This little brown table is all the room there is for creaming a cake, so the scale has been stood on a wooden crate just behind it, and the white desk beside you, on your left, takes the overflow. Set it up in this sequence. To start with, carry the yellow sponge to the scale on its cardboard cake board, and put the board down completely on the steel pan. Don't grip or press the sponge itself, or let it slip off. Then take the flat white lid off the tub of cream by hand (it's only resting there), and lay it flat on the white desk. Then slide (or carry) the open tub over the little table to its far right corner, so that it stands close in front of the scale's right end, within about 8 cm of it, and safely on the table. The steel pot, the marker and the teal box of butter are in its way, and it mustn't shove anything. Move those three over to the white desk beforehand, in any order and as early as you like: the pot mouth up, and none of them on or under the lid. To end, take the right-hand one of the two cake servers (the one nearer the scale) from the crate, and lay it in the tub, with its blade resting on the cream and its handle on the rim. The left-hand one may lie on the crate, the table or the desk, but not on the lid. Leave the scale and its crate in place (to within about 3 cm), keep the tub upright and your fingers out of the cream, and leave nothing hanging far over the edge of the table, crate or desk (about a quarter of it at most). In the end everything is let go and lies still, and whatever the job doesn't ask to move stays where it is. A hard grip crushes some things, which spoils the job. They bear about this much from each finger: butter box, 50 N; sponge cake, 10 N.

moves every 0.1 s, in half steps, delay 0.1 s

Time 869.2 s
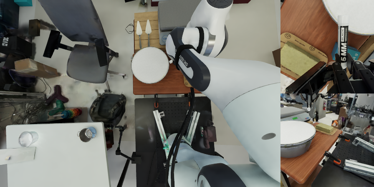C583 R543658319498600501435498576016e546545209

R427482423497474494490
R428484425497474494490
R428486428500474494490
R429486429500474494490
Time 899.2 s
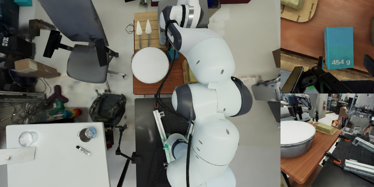C583 R545692346501596472406491466075e546590250

R508546485505498493500
R511540485
R510536488
R509530489
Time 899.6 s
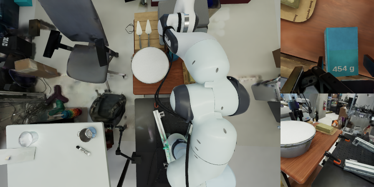C583 R545699344503596472406493466075e545590251

R507526490
R507524490
R506524492
R506524492
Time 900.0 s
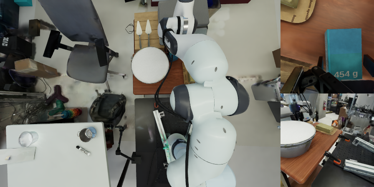C583 R545702343503596472406493466075e545591251

R506522492
R506518492
R505514493
R506510495
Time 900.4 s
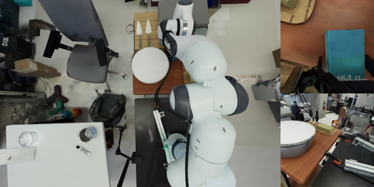C583 R545704342503596472406493466075e545591251

R504508496
R504508496
R504508496
R503506494501498499460
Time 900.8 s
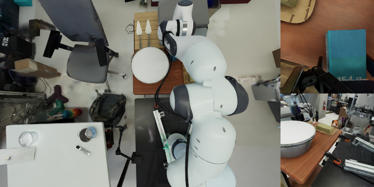C583 R546705343504596473406494466075e545591251

R500500494500500500460
R499494496500500500460
R500492497500500500460
R500492497500500500460
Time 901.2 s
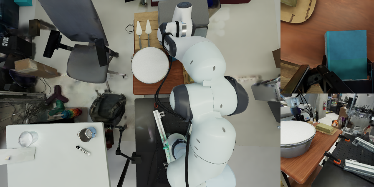C583 R546706342505596473406495465061e545591251

R500492497500500500460
R499492499
R497492500
R497494500
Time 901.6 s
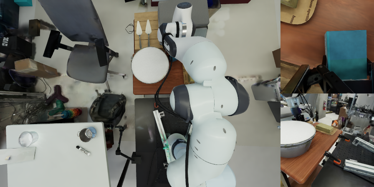C583 R546706342505596473406495465061e545590251

R497496500
hold
hold
hold
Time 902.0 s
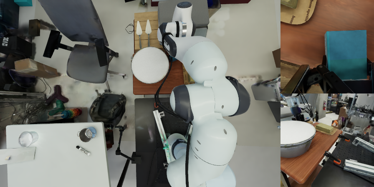C583 R546705342505596473406495465061e545589250

hold
R501478501
R501456501
R496414498500498500490
R493382493499494501490
R481360482497486500490
R473352473497476500490
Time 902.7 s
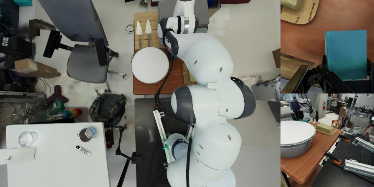C583 R545692343505597475407496464061e544583247

R455360460496464501490
R444370451496458501490
R434400444496458501490
R432426441497460500490
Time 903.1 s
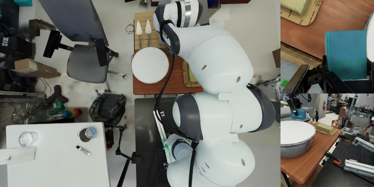C583 R537671339509597476414496449061e542572240

R436448442497464500490
R434468441496466498490
R432480443497466500490
R431488446499468501490
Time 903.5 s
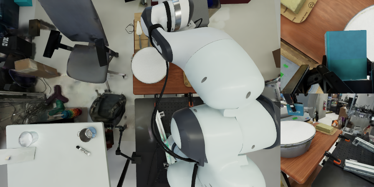C583 R526664331514596477423496436061e539564233

R427494450499468501490
R427496450501468501490
R428498455501470501490
R425498455501470501490
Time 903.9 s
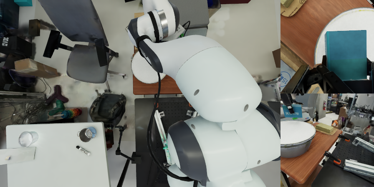C583 R514664323517596478433495426061e536560228

R425496455501470501490
R428496457503470503490
R427496459503470503490
R427496459503468503490
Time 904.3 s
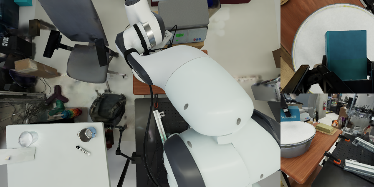C583 R501664315520596481444496417061e533557224

R428496460501470501490
R427496462501468501490
R424496462501468501490
R424496464503470503490
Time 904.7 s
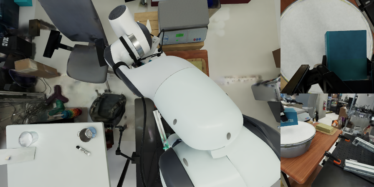C583 R489664307523596484456496410061e530555220

R424496464503470503490
R424494464501470504490
R425494466500470503490
R423494467500468503490
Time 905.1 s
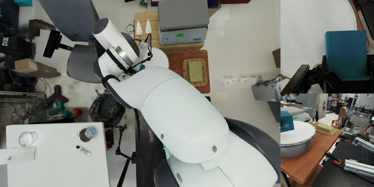C583 R477664299525596488469496405061e527554217

R421496467501468501490
R421496467501470501490
R419496466500470503490
R418496467500470503490
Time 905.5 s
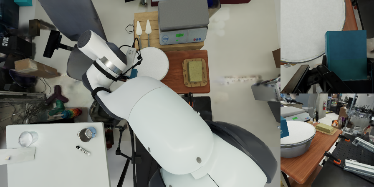C583 R465664291526596492483497402061e524553215

R419498471500470503490
R418498473500470503490
R415500472500470503490
R412502475500470503490
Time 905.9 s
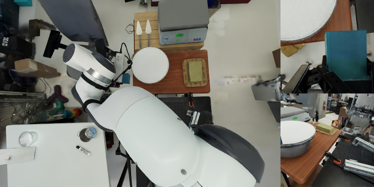C583 R454663283527596497497497400061e520553213

R408504476500470503490
R403504478498470504490
R402506479497470503490
R400506480497472503490
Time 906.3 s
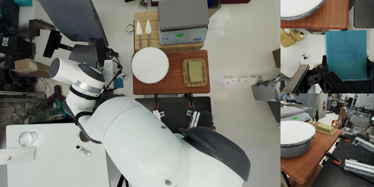C583 R443663275527596501511498401061e517554211

R399506479497472503490
R402506479497472503490
R403506475497472500490
R405504471497472500490
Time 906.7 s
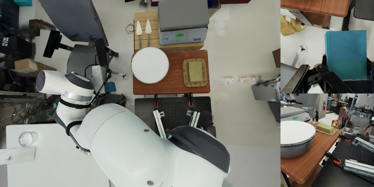C583 R430663268526596506525499403061e512556210

R406504469496472498490
R408504465496472498490
R409504464496472498490
R412504464496474498490
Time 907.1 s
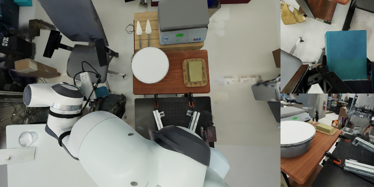C583 R418663260524597510538500408061e507559209

R414504460494474497490
R414504460494474497490
R415506458496474498490
R415506456496474498490
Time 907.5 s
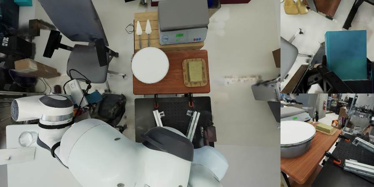C583 R408663251523596513550500413061e502562207

R418506453496472498490
R420506451494474497490
R421506450496474496490
R421506447496474496490
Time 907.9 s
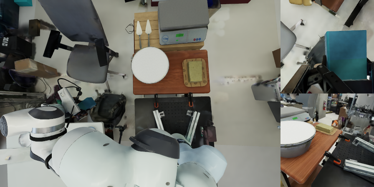C583 R398663240521596516561500421061e497565205

R424508447496474498490
R424510445496472498490
R427508445496472498490
R429508446497474497490
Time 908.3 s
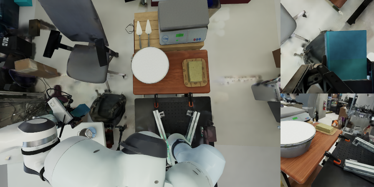C583 R389663229518597519572501430061e492568202

R429510443496474496490
R427514442496474496490
R426516443496476496490
R426524443496478496490
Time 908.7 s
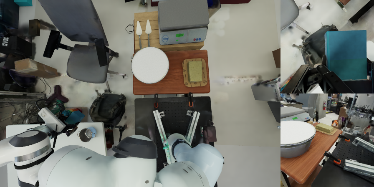C583 R380663218515596522580501440061e487572197

R426528443496480496490
R427532445497480497490
R429540446497482497490
R429544446497484497490
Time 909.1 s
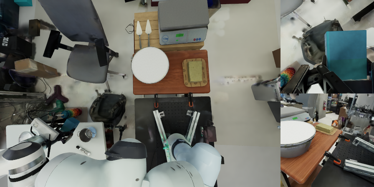C583 R372665206513596524586501449061e481579192

R431546449496488496490
R433554451496490496490
R433560451497490497490
R434564455497490497490
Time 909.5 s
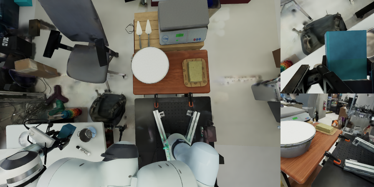C583 R364670195511597523589501454061e475590186

R445576467499492499490
R455580481
R468580494e475654444
R477572505500498497490e482628457
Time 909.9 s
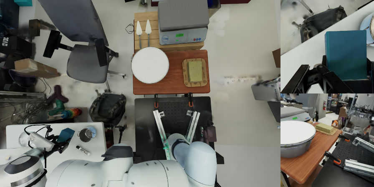C583 R357679188510596524591501458061e470604179

R484560506
R494552511
R499542514497500494490
R499536514
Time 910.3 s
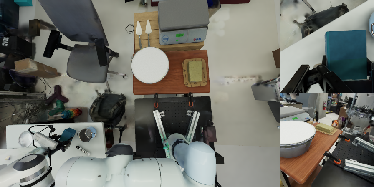C583 R355685188509597524591502458061e469613176

R500534511
R500536506496498496490
R498536504496498496490
R497532503
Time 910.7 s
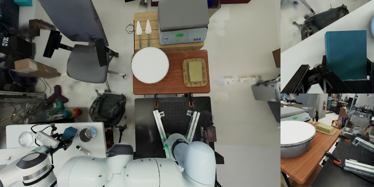C583 R356688189510596525591501458061e468616175

R496528504
R494524503
R494522503
R494520503
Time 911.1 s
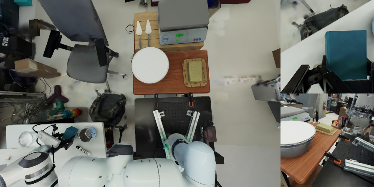C583 R356689189511596525591501458061e468616175

R494520503
R494520503494498497518
R496520501494498497519
R493516504496500498519
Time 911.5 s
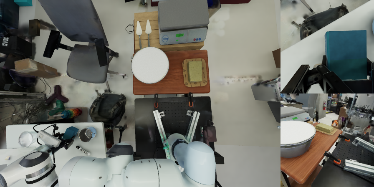C583 R356691189511596525591500459067e468618175

R491508502497502500513
R491500505
R493496504
R494496503
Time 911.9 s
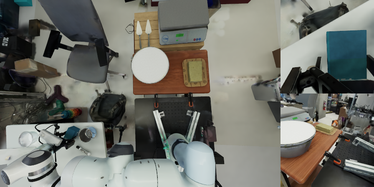C583 R355692189510597524591500459080e468620174

hold
hold
hold
hold
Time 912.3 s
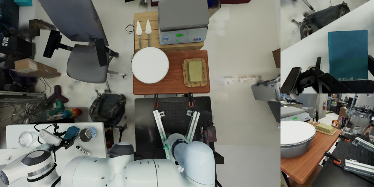C583 R355692189510597523591501458080e468621174

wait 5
R501478499500500503500
R499464501
R503456500500500506500e510382534
R506432500500500508500e517342545
R511410500500500508500e526312552
